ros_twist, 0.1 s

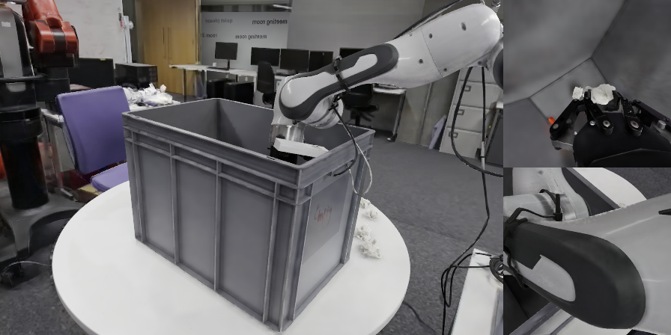R 597 234 230, -16 36 -92, 58 79 21, 50. Camera 185 886 649, 56 -74 -37, -78 -62 5

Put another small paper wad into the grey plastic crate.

twist: {linear: {x: 0.003, y: 0.004, z: -0.119}, angular: {x: 0.07, y: 0.01, z: -0.04}}
gripper: {position: 0.011}
